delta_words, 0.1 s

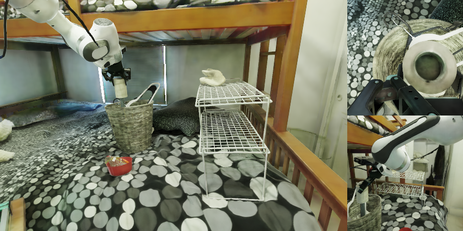R -292 128 1019, -6 78 63, 99 -2 12, 63. Camera 503, 0 29 96, 100 2 0

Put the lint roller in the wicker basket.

R right 8 down 41 away 4 cw 3 tipleft 1 close 40
